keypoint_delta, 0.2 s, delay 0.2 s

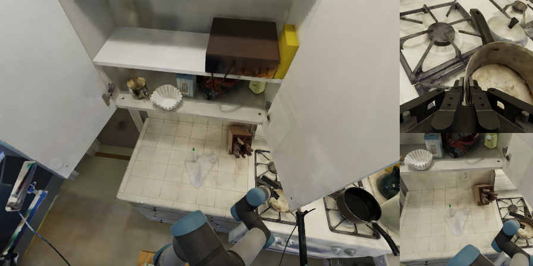R 407 1102 323, 56 75 35, 71 -21 -68, 6. Camera 1186, 0 84 54, 100 0 0

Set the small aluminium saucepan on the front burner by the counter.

R500517500504498496495500504
